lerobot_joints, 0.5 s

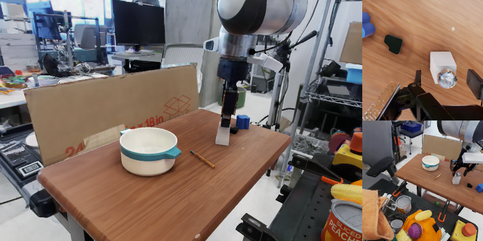R joints -6 27 -5 -125 6 153 -48, 548 -110 67, 1 0 -100, -53 85 0, 63. Camera 262 413 294, 60 -71 -38, -74 -66 7
{"j1.pos": -5.6, "j2.pos": 27.1, "j3.pos": -5.5, "j4.pos": -124.9, "j5.pos": 5.7, "j6.pos": 152.6, "j7.pos": -47.7, "grip.pos": 71}

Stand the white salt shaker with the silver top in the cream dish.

{"j1.pos": -6.0, "j2.pos": 29.9, "j3.pos": -4.9, "j4.pos": -124.0, "j5.pos": 6.0, "j6.pos": 154.4, "j7.pos": -48.1, "grip.pos": 72}
